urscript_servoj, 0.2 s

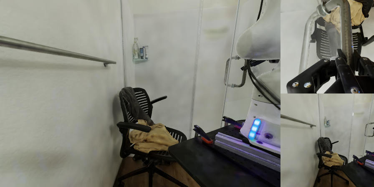R joints -44 9 -34 -118 43 90 -142, 394 267 394, -55 52 -65, -69 -73 -1, 20. Camera -574 -150 406, 40 89 -21, 91 -41 -3
servoj([-0.7756, 0.1587, -0.5860, -2.0596, 0.7572, 1.5767, -2.4808])
rq_move(196)

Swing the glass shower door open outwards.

servoj([-0.7942, 0.1664, -0.6015, -2.0447, 0.7117, 1.5318, -2.5096])
rq_move(255)
